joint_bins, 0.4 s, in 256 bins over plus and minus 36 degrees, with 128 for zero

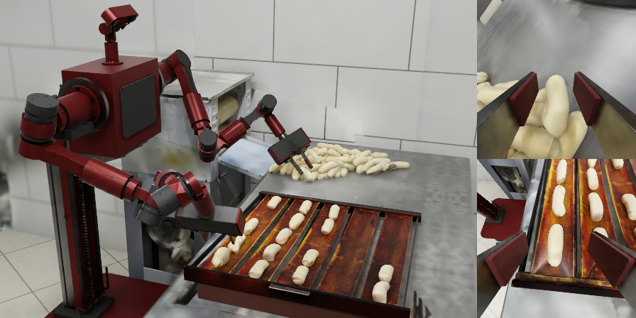R joints 161 -94 -28 -71 -34 139 -136, 529 -382 157, -4 63 -78, 100 7 1, 69. L joints -127 -121 48 -115 11 97 91, 567 429 61, 67 -19 -72, -60 -70 -37, 41. Camera 1028 -1617 860, -32 88 -34, 94 34 0

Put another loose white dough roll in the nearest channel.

128 128 128 128 128 128 128 193 132 129 127 134 124 121 128 114
